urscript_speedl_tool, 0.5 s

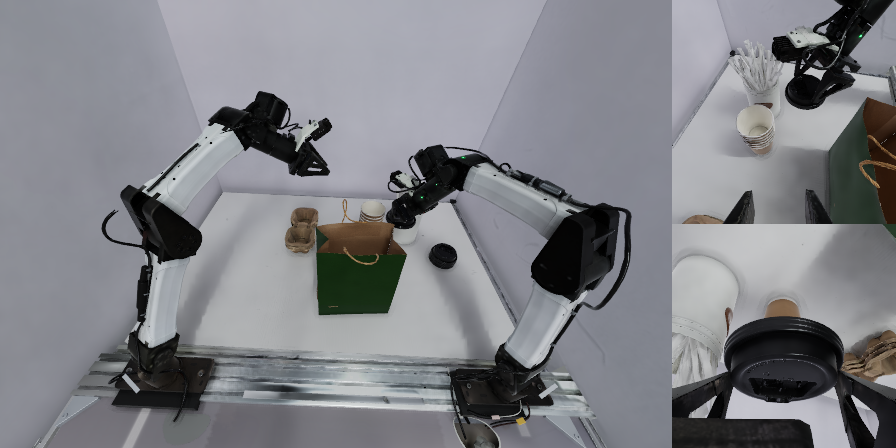R 219 469 571, -28 87 41, -83 0 -56, 77. L -22 327 579, 84 52 16, 19 -1 -98, 31. Camera 696, 2 67 74, 100 -3 0

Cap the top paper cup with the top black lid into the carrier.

speedl(in_tool([-0.102, 0.033, 0.063, 0.00, 0.00, -0.01]), a=5) # right
rq_move(49) # right
speedl(in_tool([0.000, 0.000, 0.000, 0.00, 0.00, 0.00]), a=5) # left
rq_move(174) # left
